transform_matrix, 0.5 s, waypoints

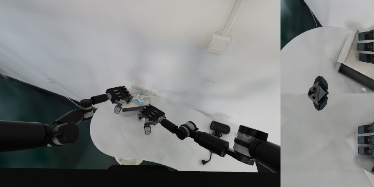R 477 -58 60, -30 -13 -94, -95 1 31, 114, tips -112 -40 144, -161 -173 131, -137 -196 130, -109 -214 123. L 610 156 111, -15 40 -90, 97 -13 -22, 114, tips -111 42 144, -159 171 124, -135 195 128, -108 214 121. Base. Camera 42 0 955, 64 0 -77, 1 -100 2
right matrix: 0.032 -0.952 -0.305 0.477 -0.991 0.009 -0.133 -0.058 0.130 0.306 -0.943 0.060; gripper: 0.114; thumb: -0.112 -0.040 0.144; index: -0.161 -0.173 0.131; middle: -0.137 -0.196 0.130; ring: -0.109 -0.214 0.123
left matrix: 0.208 0.966 -0.152 0.610 0.907 -0.133 0.399 0.156 0.365 -0.221 -0.904 0.111; gripper: 0.114; thumb: -0.111 0.042 0.144; index: -0.159 0.171 0.124; middle: -0.135 0.195 0.128; ring: -0.108 0.214 0.121
base: 0.000 0.000 0.000

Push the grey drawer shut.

right matrix: 0.030 -0.952 -0.305 0.491 -0.992 0.010 -0.129 -0.056 0.126 0.306 -0.944 0.061
left middle: -0.134 0.194 0.129; ring: -0.107 0.213 0.121
